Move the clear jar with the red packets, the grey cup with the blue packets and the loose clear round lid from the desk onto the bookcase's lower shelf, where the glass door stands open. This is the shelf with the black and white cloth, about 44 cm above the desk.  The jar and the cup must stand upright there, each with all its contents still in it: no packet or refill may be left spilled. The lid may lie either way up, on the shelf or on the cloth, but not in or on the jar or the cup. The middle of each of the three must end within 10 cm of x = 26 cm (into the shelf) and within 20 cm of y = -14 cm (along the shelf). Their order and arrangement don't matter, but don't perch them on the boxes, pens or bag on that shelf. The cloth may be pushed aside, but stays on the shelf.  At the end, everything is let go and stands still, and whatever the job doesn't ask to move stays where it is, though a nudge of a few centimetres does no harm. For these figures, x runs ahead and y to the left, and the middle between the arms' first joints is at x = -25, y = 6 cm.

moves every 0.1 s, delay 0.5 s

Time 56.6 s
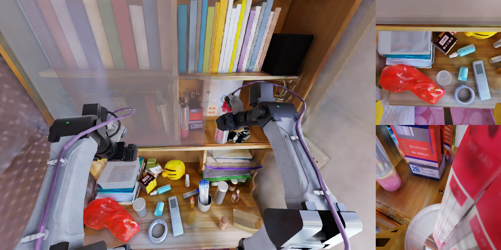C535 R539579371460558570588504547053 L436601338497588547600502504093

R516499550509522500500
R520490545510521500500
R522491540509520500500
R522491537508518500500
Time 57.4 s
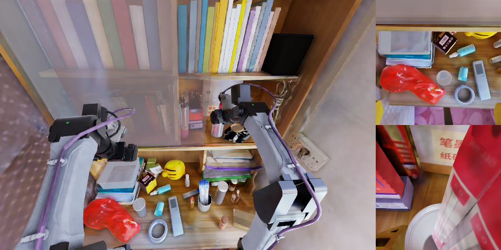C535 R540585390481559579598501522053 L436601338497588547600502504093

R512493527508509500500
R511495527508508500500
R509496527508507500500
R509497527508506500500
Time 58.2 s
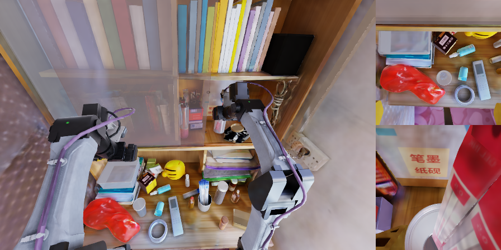C535 R545585397492558581600501510053 L436601338497588547600502504093

R507504522506505500500
R507504522506505500500
R507503522506505500500
R507504522506505500500
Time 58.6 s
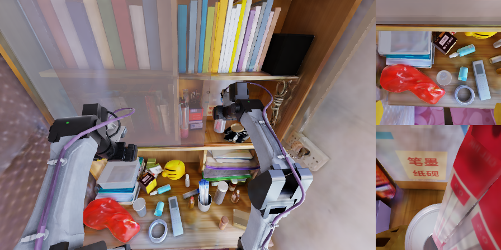C535 R545585398492557581600501509053 L436601338497588547600502504093

R506503519505505500500
R504503515504503500500
R503503510502502500500
R501503505
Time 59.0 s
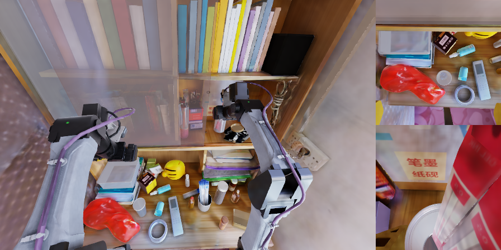C535 R545585398492557582600501509053 L436601338497588547600502504093

R500503501
R500503500
R499503499
R499503499
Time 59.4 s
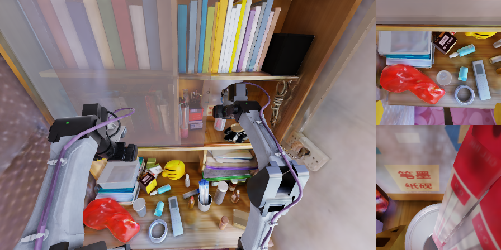C535 R547585403495553585600500505053 L436601338497588547600502504093

R499503499
R499503499
R499503499
R500502499
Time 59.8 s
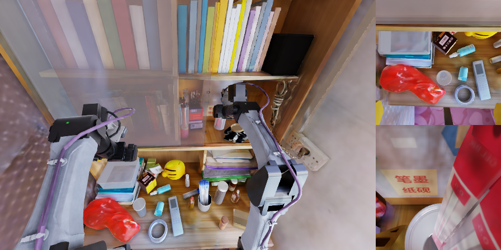C535 R547585404496552585600500504053 L436601338497588547600502504093

R499502499
R499502499
R499502499499500500521
R499502499499500500521
R500500499500500500514
R500493498
R500487498504500500500
R500486498504500500500
R500486498504500500500
R500486498504500500500
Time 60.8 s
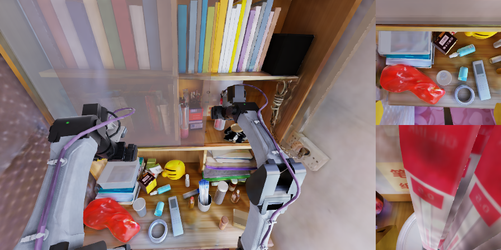C535 R547589404496555583600500504073 L436601338497588547600502504093

R500482486504500500500
R501479473503500500500
R501477459
R500476452503500500500
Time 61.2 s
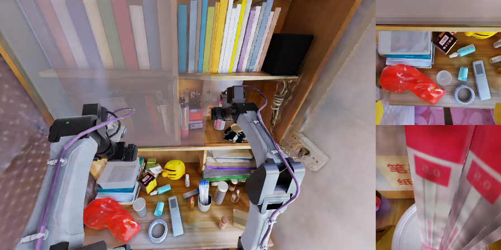C535 R547590404496556583600500504073 L436601338497588547600502504093

R499482456
R497495458
R496507458
R495515457498499500500
R492514459500498500514
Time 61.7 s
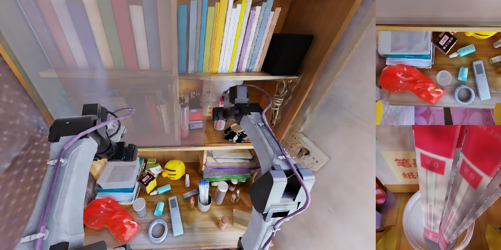C535 R548586397496554584600500504073 L436601338497588547600502504093

R491512460502497500514
R490512463502497500508
R491505477503498500500
R491508481503497500500
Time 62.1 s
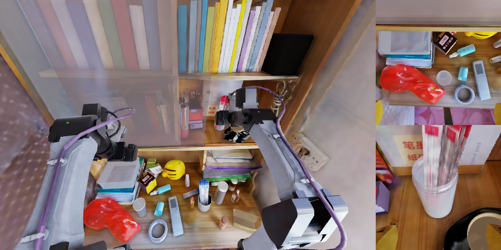C535 R549584383498554584600500503073 L436601338497588547600502504093

R490516480503497501500
R489523476501496500500
R488524477502495501500
R487523482503495501500
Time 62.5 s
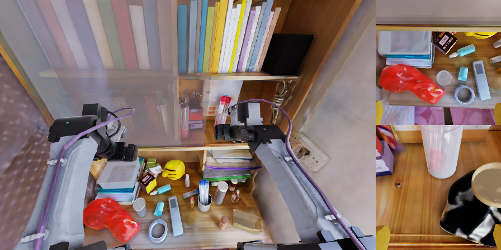C535 R547591368496557582600500505087 L436601338497588547600502504093

R487526485503494501500
R486529489502493501500
R485530492502493501500
R484529495503492501500
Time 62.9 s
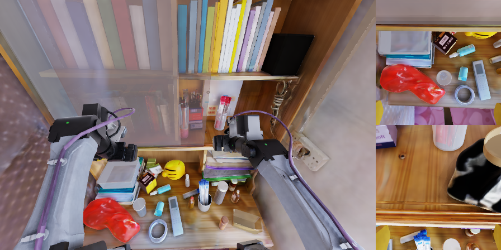C535 R545601358494560580600500508087 L436601338497588547600502504093

R483530497503491501500
R484530499503491501500
R484527500504491501500
R482527501504490501500
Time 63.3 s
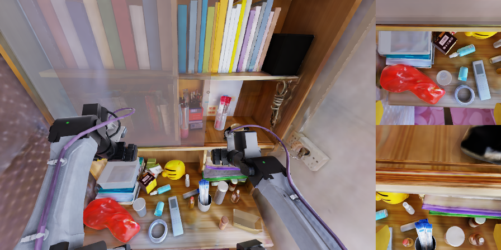C535 R544612353492562578599499511087 L436601338497588547600502504093

R482528501504489501500
R483523503505490501500
R483525502505490502500
R482527503505489502500
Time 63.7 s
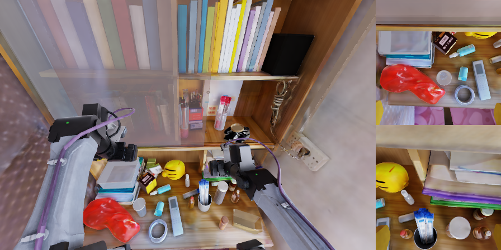C535 R542626350490565575599499514087 L436601338497588547600502504093

R483523503504490502500
R482526502503490501500
R482528501503489501500
R484523500502490501500
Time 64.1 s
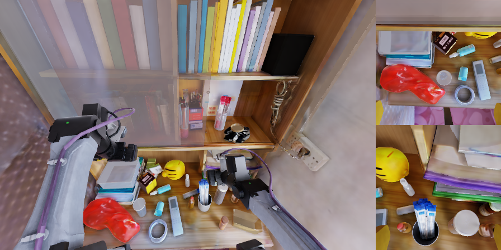C535 R541638348488567573598499518087 L436601338497588547600502504093

R485526498501490501500
R484526498502490501500
R483532496501490500500
R484534494500489500500
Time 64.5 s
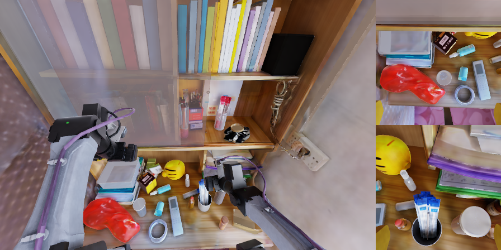C535 R539649347484568572598499522087 L436601338497588547600502504093

R484526498503490501500
R484521502506491502500
R484518505507492503500
R484516507508492504500
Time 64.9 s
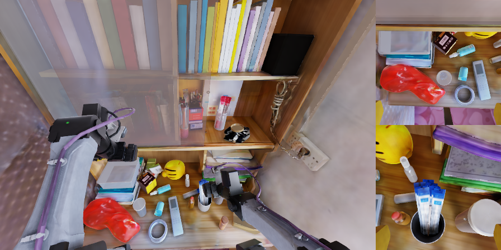C535 R537660345482570569596499526087 L436601338497588547600502504093

R485513509509493504500
R485512510509493504500
R485510509509493504500
R486509508508493504500
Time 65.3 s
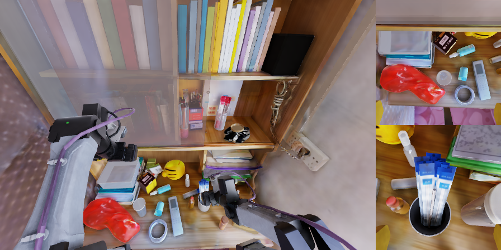C535 R536672342481573565595498530087 L436601338497588547600502504093

R486502507508493503500
R487501505506493503500
R488501504505494503500
R489505500503494502500
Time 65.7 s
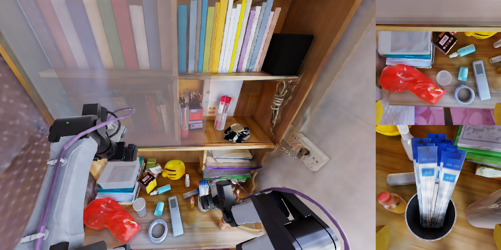C535 R535680342479572566595499531087 L436601338497588547600502504093

R490507497501494501500
R491507495500494501500
R492507494499494501500
R492508493498495501500
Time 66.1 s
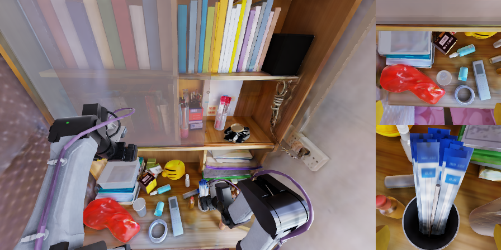C535 R534684344478570568595499532087 L436601338497588547600502504093

R492507493499495501500
R492506494499495501500
R492504494500495501500
R492502495500495501500
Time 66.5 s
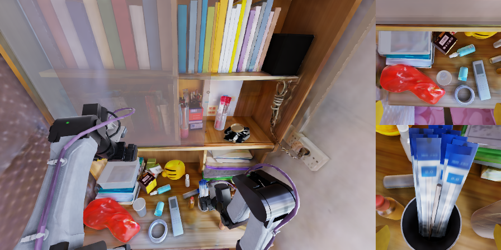C535 R534686344477570568595499533087 L436601338497588547600502504093

R492501495500495501500
R492502495500495501500
R492502495500495501500
R493502496500495501500
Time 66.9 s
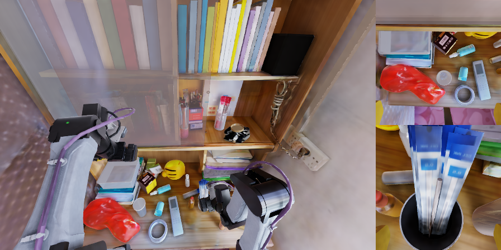C535 R534687343478571567594499533087 L436601338497588547600502504093

R495501498500496501500
R497500499
hold
hold
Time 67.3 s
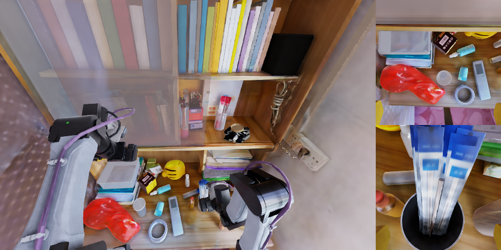C535 R534687343477570567594499534087 L436601338497588547600502504093

hold
hold
hold
R499497508505501501500
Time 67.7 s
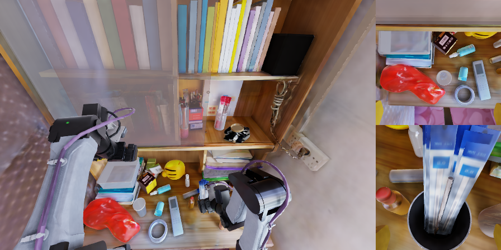C535 R532688342474570566593500537087 L436601338497588547600502504093

R496493516510501503500
R495499517510501503500
R494503517510501503500
R494509517508501503500
R493512520507501503500
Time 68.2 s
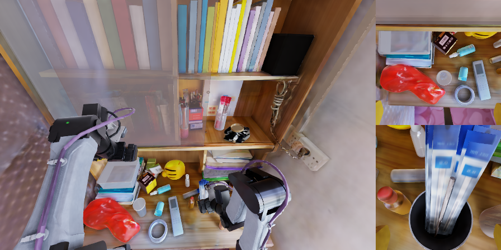C535 R532688342473570566593500538087 L436601338497588547600502504093

R493513523506502502500
R492515523505502502500
R494513518504502501500
R497512513502502501500
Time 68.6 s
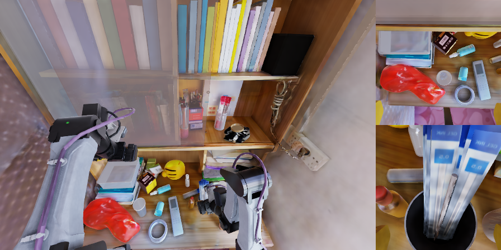C535 R531693343472569567592500538087 L436601338497588547600502504093

R498504511502502501500
R499500510503503501500
R499498509503503501500
R500498508502503501500
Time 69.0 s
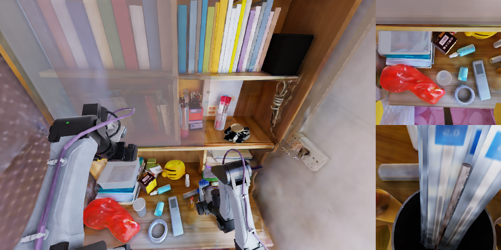C535 R530700346472568567592500539087 L436601338497588547600502504093

R500498507501503501500
R500498507501503501500
R500499506501502501481
R500499504501501500481
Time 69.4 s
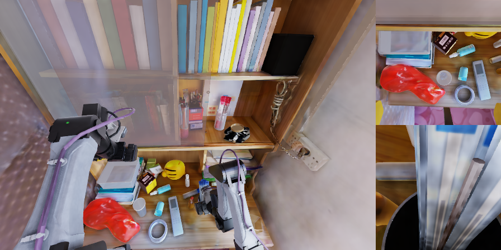C535 R529703347471568568592500539087 L436601338497588547600502504093

R501500502500501500490
R501500501500501500492
R501500501500501500492
R501500501500500500492
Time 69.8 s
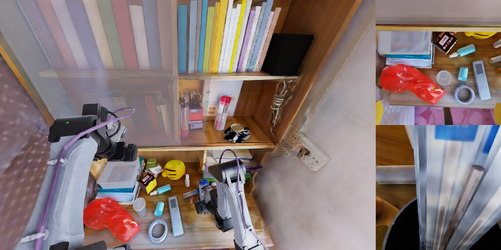C535 R529703348471567568592500539083 L436601338497588547600502504093

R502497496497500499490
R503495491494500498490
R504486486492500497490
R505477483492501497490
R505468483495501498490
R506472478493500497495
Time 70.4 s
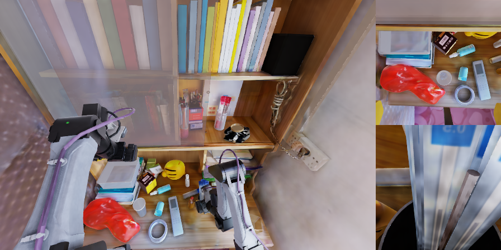C535 R529703348472567569593500538078 L436601338497588547600502504093

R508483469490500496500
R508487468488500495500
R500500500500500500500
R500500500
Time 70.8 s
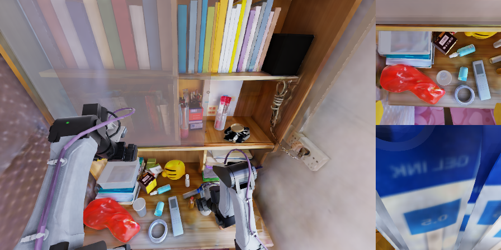C535 R529695349472568568593501537071 L436601338497588547600502504093

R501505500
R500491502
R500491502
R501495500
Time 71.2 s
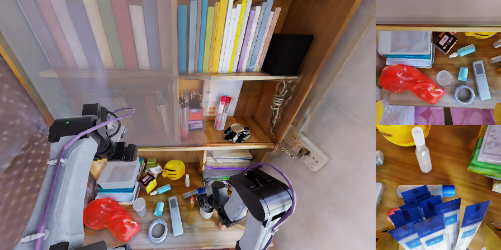C535 R528682347471566570593501538068 L436601338497588547600502504093

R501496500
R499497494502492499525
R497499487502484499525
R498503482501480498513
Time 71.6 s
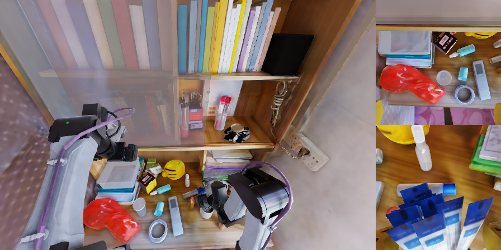C535 R528684346472567569593501537068 L436601338497588547600502504093

R499505481501478499500
R498505483501478500500
R497506483501478500500
R496509482500478500500
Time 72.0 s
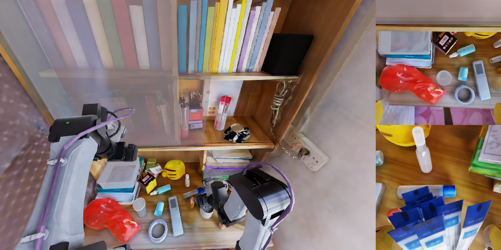C535 R528684346470566569592500539086 L436601338497588547600502504093

R496513480499478500500
R497517481498479500500
R497518483497480500500
R497518490499484500500
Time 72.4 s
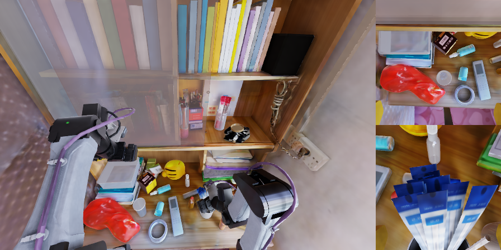C535 R530685343462567564585499552092 L436601338497588547600502504093

R497517497501487501500
R496519499501491502500
R496517501503493503500
R495514503503494503500
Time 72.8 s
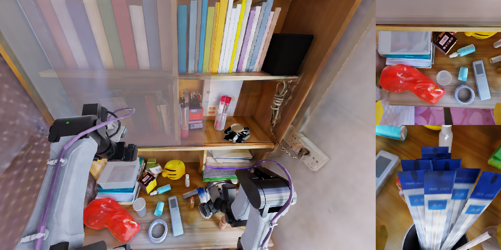C535 R531687340454567558577497564092 L436601338497588547600502504093

R495511503503495503500
R495506503503496503500
R495506500502496503500
R495507498501496503500
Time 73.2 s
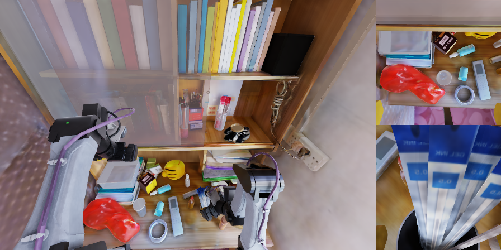C535 R531695338450570551571499571092 L436601338497588547600502504093

R495509497500496503500
R495509495499496503500
R495509494499496503500
R495507494499496503500
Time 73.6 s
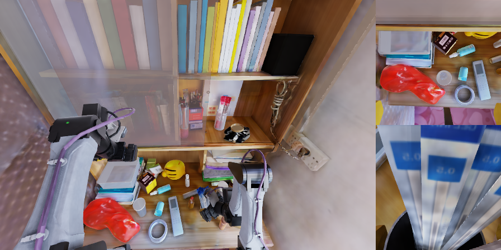C535 R531699340450569552570498571092 L436601338497588547600502504093

R495505494499496503500
R495502495499496503500
R494502495499496503500
R495502494499496503500
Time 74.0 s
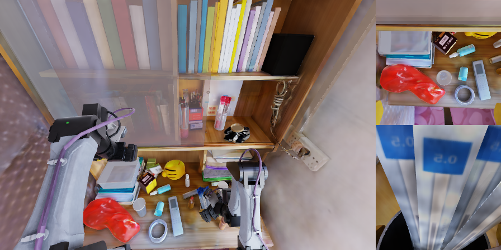C535 R531701340450569552570498571092 L436601338497588547600502504093

R495502494499496503500
R495502494499497502500
R497502496
R499501498
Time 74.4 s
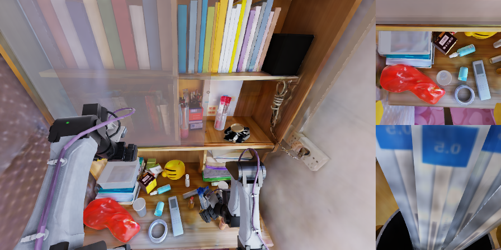C535 R531702340450569552570498571092 L436601338497588547600502504093

hold
hold
hold
hold
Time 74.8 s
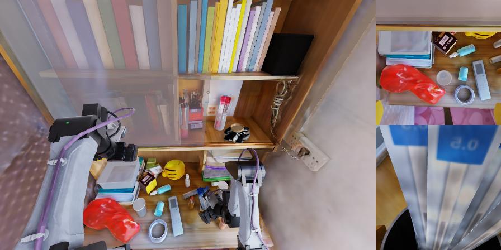C535 R530702338447569550568500573092 L436601338497588547600502504093

R500503501
R500505501
R500504502499500500494
R500502503499500500494
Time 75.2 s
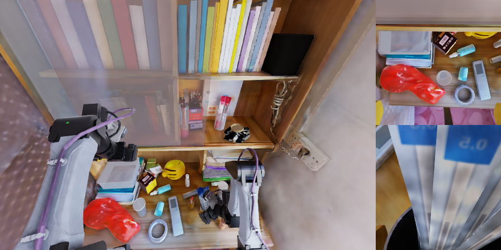C535 R530702338446568549568500574092 L436601338497588547600502504093

R500500503
hold
R500501498
R500501498
R500501498
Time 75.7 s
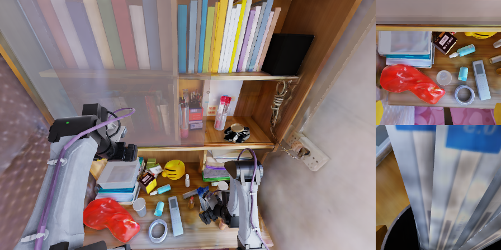C535 R530704338446569549568501574089 L436601338497588547600502504093

R500501498
R500500499499500500477
R500499500500500500477
R500499500500500500488
R501499501500501500488
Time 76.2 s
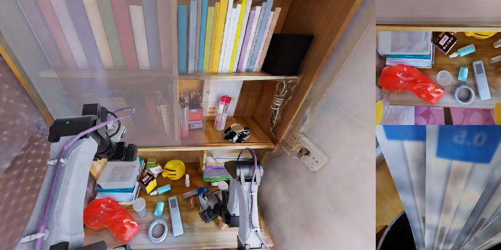C535 R530703339446568549568500574087 L436601338497588547600502504093

R501499501500501500488
hold
hold
R500498499499501500490
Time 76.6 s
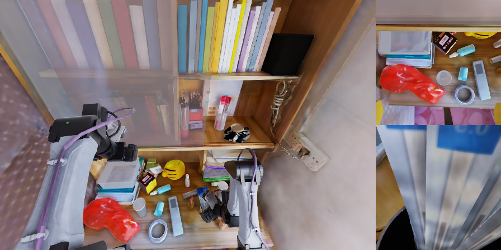C535 R530704338446569548567501574076 L436601338497588547600502504093

R501497497498501500490
R501493495497500500490
R501490494497500500490
R501484494497500500490
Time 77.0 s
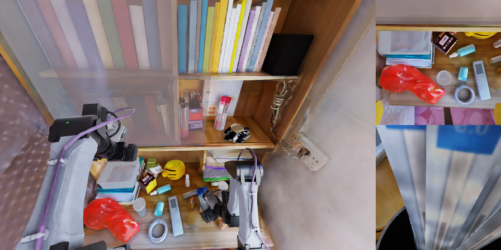C535 R530704338446569548567501574077 L436601338497588547600502504093

R501480492496501500490
R501476491495501500490
R501474490495501500490
R501474492496500500490
